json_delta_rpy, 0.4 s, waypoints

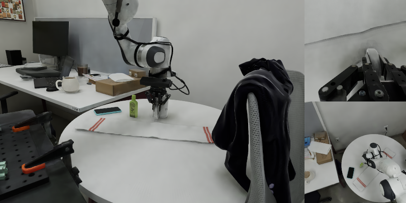R 701 149 58, 0 0 -100, -53 85 0, 18. Camera 100 -524 404, 61 72 -32, 77 -63 5

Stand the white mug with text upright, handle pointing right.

{"arm": {"position": {"x": -0.6, "y": -0.2, "z": 43.3}, "grip": 0.00}}
